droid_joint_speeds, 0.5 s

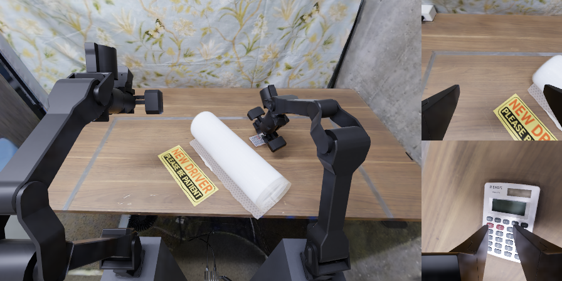R joints 10 118 84 -35 0 70, 462 -173 29, 36 5 -93, -81 -48 -34, 24. L joints 0 69 73 -44 0 -1, 351 250 272, 76 0 -65, 1 -100 2, 86. Camera -121 20 623, 68 2 -73, 2 -100 -1

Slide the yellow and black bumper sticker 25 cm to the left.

[-0.10, 0.45, 0.93, -1.05, -0.23, 0.06, 0.70, 0.00, 0.00, 0.00, 0.00, 0.00, 0.00, 0.00]
